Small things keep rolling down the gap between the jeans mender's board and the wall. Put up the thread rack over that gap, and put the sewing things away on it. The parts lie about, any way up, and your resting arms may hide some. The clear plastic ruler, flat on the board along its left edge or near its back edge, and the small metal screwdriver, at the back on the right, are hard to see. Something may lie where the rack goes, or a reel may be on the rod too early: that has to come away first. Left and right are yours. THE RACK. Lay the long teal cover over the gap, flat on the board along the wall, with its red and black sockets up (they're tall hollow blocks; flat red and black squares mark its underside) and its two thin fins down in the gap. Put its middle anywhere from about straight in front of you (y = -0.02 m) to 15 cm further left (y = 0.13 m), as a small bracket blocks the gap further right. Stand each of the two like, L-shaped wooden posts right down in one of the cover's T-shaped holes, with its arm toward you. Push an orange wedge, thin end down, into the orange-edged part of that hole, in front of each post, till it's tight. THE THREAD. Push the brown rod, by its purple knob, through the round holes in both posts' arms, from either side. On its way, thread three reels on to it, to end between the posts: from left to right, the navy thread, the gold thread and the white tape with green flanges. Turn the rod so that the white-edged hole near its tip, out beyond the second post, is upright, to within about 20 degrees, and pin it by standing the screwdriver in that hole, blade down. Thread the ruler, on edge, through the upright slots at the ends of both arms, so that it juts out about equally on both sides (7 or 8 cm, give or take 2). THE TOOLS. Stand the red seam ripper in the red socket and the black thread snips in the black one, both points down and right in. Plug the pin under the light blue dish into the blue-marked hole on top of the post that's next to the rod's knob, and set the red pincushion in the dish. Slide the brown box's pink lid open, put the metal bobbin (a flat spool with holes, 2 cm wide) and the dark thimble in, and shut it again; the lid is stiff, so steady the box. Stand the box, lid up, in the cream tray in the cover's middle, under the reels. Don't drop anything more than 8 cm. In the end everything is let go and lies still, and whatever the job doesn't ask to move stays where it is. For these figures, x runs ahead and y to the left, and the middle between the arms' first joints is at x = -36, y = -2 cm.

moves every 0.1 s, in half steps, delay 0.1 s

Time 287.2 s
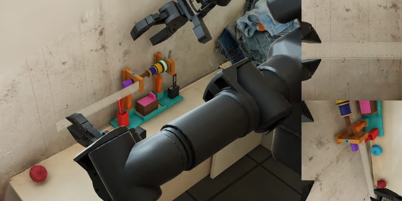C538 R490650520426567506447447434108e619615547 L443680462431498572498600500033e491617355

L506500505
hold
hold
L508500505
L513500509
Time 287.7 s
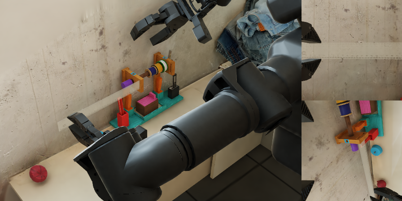C538 R490650520426567506447447434108e619615547 L444680463432498573499600501033e491619355

L528500523500498500500
L539500534
L550498545502500498490
L548498545
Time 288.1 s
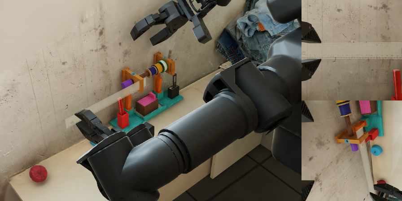C538 R490650520426567506447447434108e619615547 L451681468431498572498600501033e490624358

L550498547500502500504
L546498543
L529498527
L524498522
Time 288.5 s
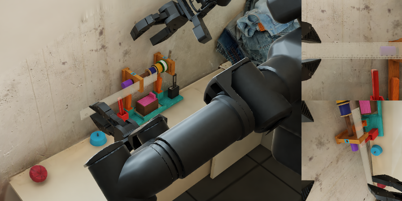C538 R490650520426567506447447434108e619615547 L459681476431498573498600501033e489633362

L522498522
L526500525
L520500520
L513500511
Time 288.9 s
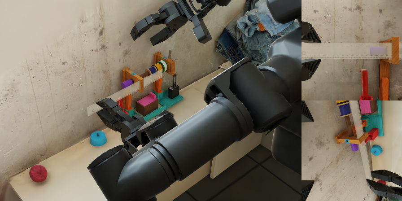C538 R490650520426567506447447434108e619615547 L463681480431498573498600501033e489637365

L509498509
L509498509
L513500511
L511500511
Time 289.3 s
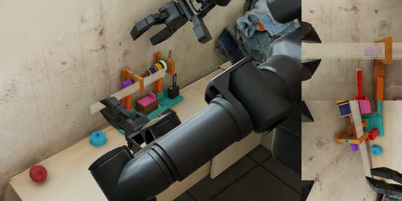C538 R490650520426567506447447434108e619615547 L465681482431498573498600501033e489640367

L511498511
L509498509
L507498507
L502500502
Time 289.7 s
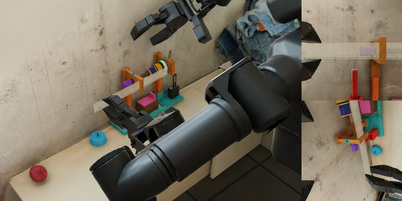C538 R490650520426567506447447434108e619615547 L467681484431498573498600501033e489642369

L500498502
L500498500500500500490
L500498502
L502498502502500500504
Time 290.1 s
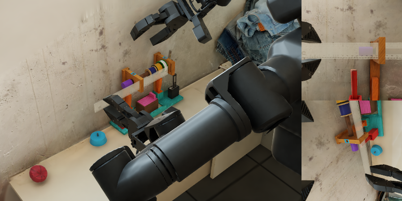C538 R490650520426567506447447434108e619615547 L467680484431498573498600501033e489642369

L505498507
L509500509
L511500511
L511500511500500500490
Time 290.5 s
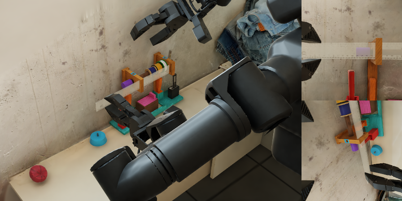C538 R490650520426567506447447434108e619615547 L469680485431498573498600502033e489644371

L511500511
L511500509500500500504
L507498507
L507498507
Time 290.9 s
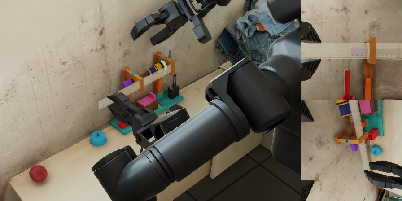C538 R490650520426567506447447434108e619615547 L470680487431498572498600501033e490646373

L511498509
L507500507
L504500504502500500490
hold
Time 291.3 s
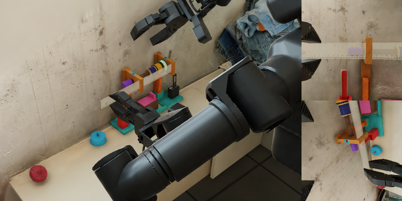C538 R490650520426567506447447434108e619615547 L472680488431497573498600502033e490647374

L500500500500500500504
hold
hold
L506500505
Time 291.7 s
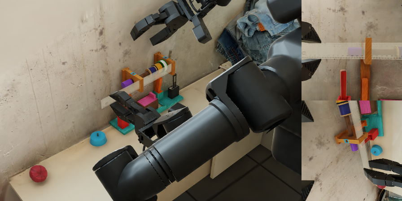C538 R490650520426567506447447434108e619615547 L472680488431497573498600502033e490648375

L511500511
L524500521
L533500529500500498490
L533500531
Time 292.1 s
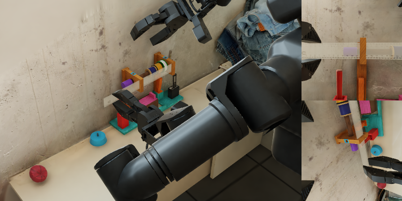C538 R490650520426567506447447434108e619615547 L475681491431498572498600501033e490651379

L533498531500500500504
L518498518
L517500516500502500490
L515500516
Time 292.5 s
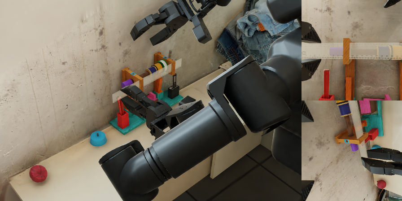C538 R490650520426567506447447434108e619615547 L480680496431498572499600502033e491656386

L517500516500500500504
L513500511e528536499
L515502510500500500490e530538497
L515506510
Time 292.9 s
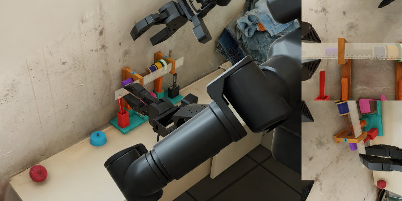C538 R490650520426567506447447434108e619615547 L482680498431497572498600502033e494660387

L515504512500500498504
L515502514
L513504509
L506500505
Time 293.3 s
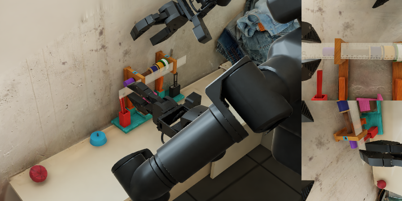C538 R490650520426567506447447434108e619615547 L485680501431498572499600502033e497664388

hold
hold
hold
L500500500500500500514
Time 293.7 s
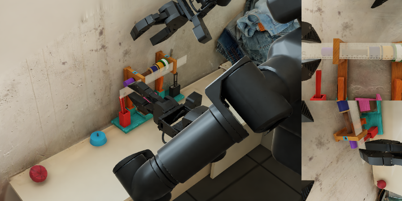C538 R490650520426567506447447434108e619615547 L485680501431498572499600502033e498665388

L500500500500500500514
L500500500500500500512
L500500500500500500505
hold
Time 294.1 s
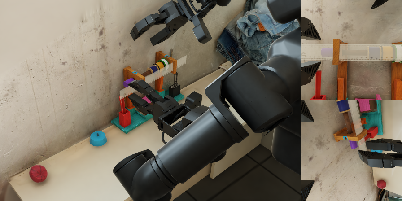C538 R490650520426567506447447434108e619615547 L485680501431498572499600502045e498665387

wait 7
L498500482
L498500462
L496506439
L497512431496502498500
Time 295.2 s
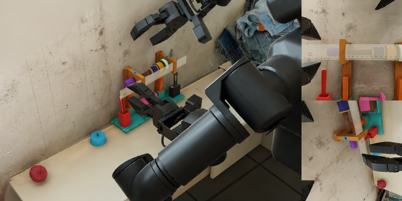C538 R490650520426567506447447434108e619615547 L485680494431497572498600502046e498663382

L496514455
L501532492487500489483e512504481
L503558514478502478483e508510503
L501546508483500484486
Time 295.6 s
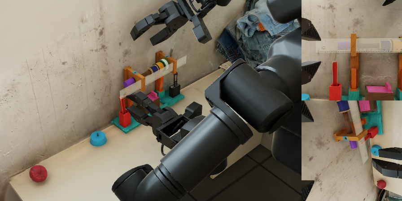C538 R490650520426567506447447434108e619615547 L485689490432512573508599492034e499661375

L499532508485500486483
L503546514476502479486
L500550516472504475481
L500544518474504475487e490496517
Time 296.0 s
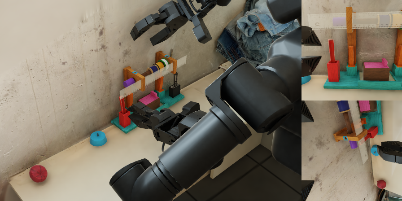C538 R490650520426567506447447434108e619615547 L485699492436533570522594475015e497661379

L500542518474502477485e496502516
L496548516474500477491
L498552518474502475500
L496550520474502477500
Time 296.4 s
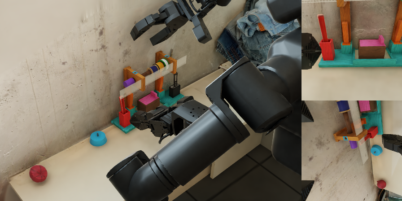C538 R490650520426567506447447434108e619615547 L487711495447559561538581456000e495660384

L492526515487502489500
L486518519494500495500e505510511
L486528519493500493500e509514511
L486532517493500493500
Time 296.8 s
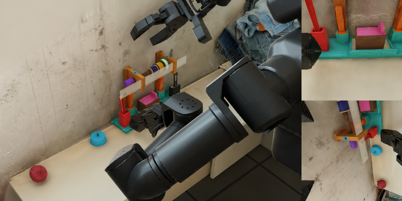C538 R490650520426567506447447434108e619615547 L486717499453568557544574448000e494661388

L489516509
L491506507
L491504509
L489502511
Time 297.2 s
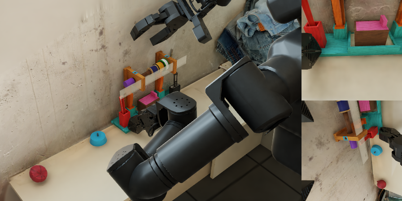C538 R490650520426567506447447434108e619615547 L484720500454569555545572447000e495662389

L491498513
L491496513
L491496511
L489498509
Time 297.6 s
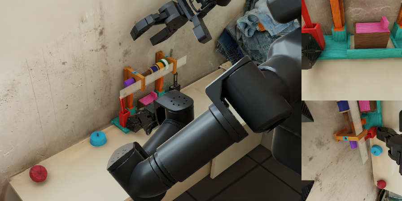C538 R490650520426567506447447434108e619615547 L482720502453569555545572447000e495662390

L491498509e506508503
L489496511e506508505
L489498511
L493498505
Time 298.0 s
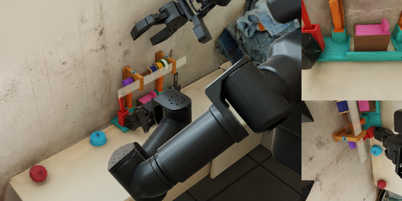C538 R490650520426567506447447434108e619615547 L481720504454569555545572447000e496663391

L496498502
L496498502
L496498502
L498498502
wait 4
L505490488
L513480475
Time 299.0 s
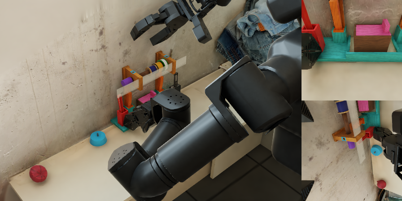C538 R490650520426567506447447434108e619615547 L480719504453569555545573448000e495662390

L521470456498500498514
L526468444498500498505
L498470458495496485516
L475480469493490469512
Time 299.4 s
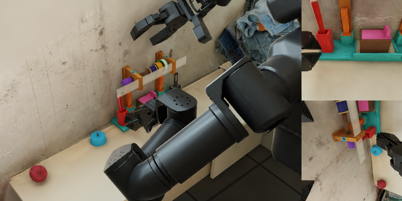C538 R490650520426567506447447434108e619615547 L483714496455571554547571447006e493659386

L451468485495486469524
L455474487495486469517
L457480490495486469523e496494500
L455478489495484471516e496494504
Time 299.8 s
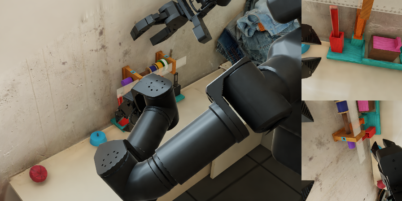C538 R490650520426567506447447434108e619615547 L476710492469583547566554449029e491654383

L461484488493484469522
L463482490493486467515
L459478492495486469516
L459480492495484469510
